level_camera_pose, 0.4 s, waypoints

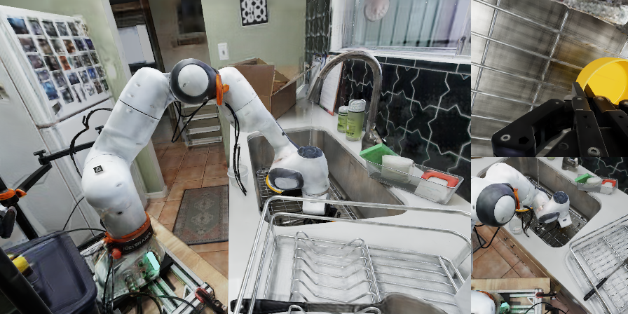R 241 646 635, 17 98 7, 92 -19 35, 4. Camera 697, -5 44 90, 99 12 0
R560661409517598507592481535004

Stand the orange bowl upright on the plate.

R558650408517598507592481535000
